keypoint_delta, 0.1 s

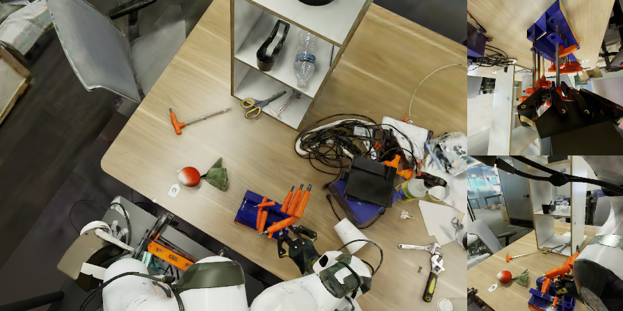R 167 1145 72, -41 52 75, -89 -5 -44, 17. Camera 1345, 1 97 26, 100 -1 0

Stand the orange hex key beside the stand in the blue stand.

R491506498498503495527505512
